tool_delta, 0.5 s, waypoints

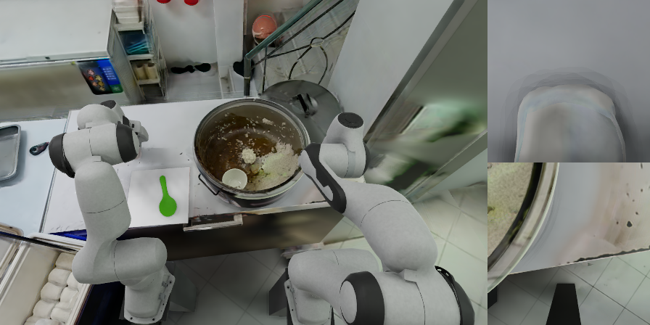R 304 901 498, 0 100 -1, 100 0 -4, 46. L -520 1161 762, -1 100 -1, 98 1 17, 77. Camera 1478, 2 86 50, 100 -2 0

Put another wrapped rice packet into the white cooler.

R500500500500500500499 L502500528499501500499
